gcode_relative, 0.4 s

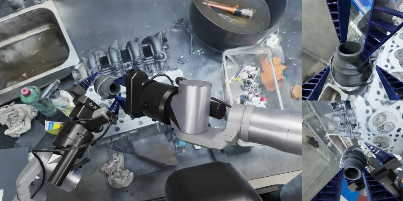R 405 118 358, 56 50 -66, -82 19 -55, 42. L 438 145 316, 78 -61 -14, -53 -51 -68, 102. Camera 140 71 1034, 30 -6 -95, -20 -98 0

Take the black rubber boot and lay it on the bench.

T1 G91 G1 X0.0 Y0.0 Z0.0 A0.0 B0.0 C0.0 S28.3
T2 G91 G1 X0.1 Y0.5 Z-0.2 A-0.1 B0.1 C0.0 S99.2
